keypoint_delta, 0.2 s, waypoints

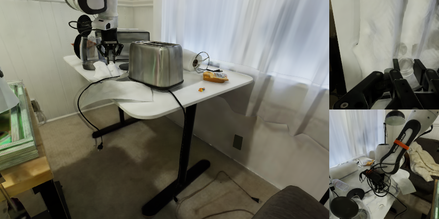R -277 199 895, -10 98 16, 85 0 53, 28. Camera 279, 2 47 88, 100 -3 0

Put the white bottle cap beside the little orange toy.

R510472459524501507473500484
